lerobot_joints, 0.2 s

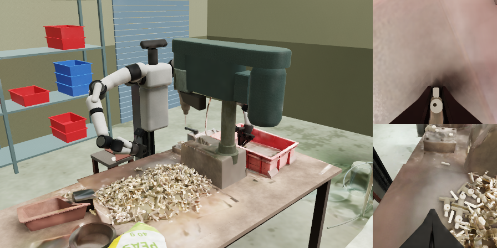R joints -25 78 -54 -80 44 -51 -83, 285 -291 110, -19 86 -46, 98 22 0, 0. L joints -42 40 -42 -62 -13 -20 -77, 490 240 50, -15 -33 -93, -94 35 2, 12. Camera 1577 -1185 832, -69 63 -34, 67 74 0
{"right_j1.pos": -25.1, "right_j2.pos": 77.8, "right_j3.pos": -54.3, "right_j4.pos": -79.7, "right_j5.pos": 43.6, "right_j6.pos": -51.5, "right_j7.pos": -83.1, "right_grip.pos": 0, "left_j1.pos": -41.7, "left_j2.pos": 39.7, "left_j3.pos": -42.3, "left_j4.pos": -61.6, "left_j5.pos": -12.5, "left_j6.pos": -20.3, "left_j7.pos": -76.6, "left_grip.pos": 14}

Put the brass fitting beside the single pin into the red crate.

{"right_j1.pos": -25.1, "right_j2.pos": 77.8, "right_j3.pos": -54.3, "right_j4.pos": -79.7, "right_j5.pos": 43.6, "right_j6.pos": -51.5, "right_j7.pos": -83.1, "right_grip.pos": 0, "left_j1.pos": -40.7, "left_j2.pos": 37.6, "left_j3.pos": -41.2, "left_j4.pos": -60.1, "left_j5.pos": -13.9, "left_j6.pos": -22.1, "left_j7.pos": -75.6, "left_grip.pos": 0}
